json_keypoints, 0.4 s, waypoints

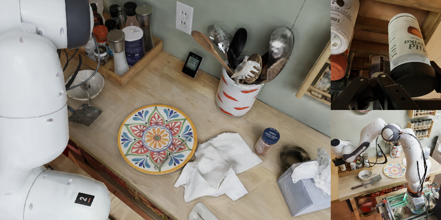R 490 562 154, 46 9 -88, -20 98 -1, 50. Camera 15 -271 821, 46 34 -82, 60 -80 1
{"arm": {"points": [435.0, 552.2, 259.9, 497.0, 528.1, 154.0, 483.3, 596.7, 153.5]}}

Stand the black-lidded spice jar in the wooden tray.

{"arm": {"points": [442.0, 555.5, 246.4, 500.0, 552.6, 140.4, 494.1, 581.4, 140.4]}}
